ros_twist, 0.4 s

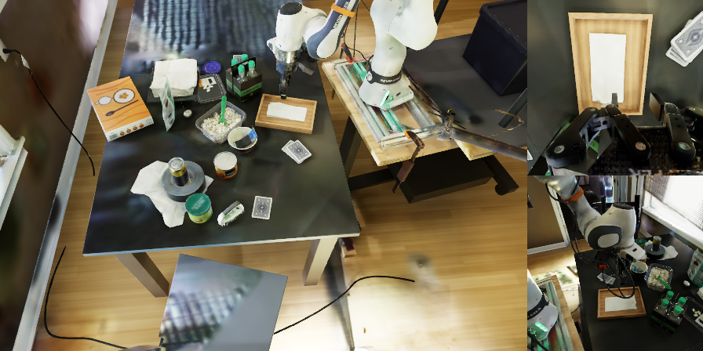R 386 -44 161, 1 1 -100, 44 90 1, 49. Camera 743 920 1121, -15 -53 -83, -96 27 0

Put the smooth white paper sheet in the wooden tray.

twist: {linear: {x: -0.001, y: 0.000, z: 0.008}, angular: {x: 0.00, y: -0.01, z: 0.00}}
gripper: {position: 0.050}
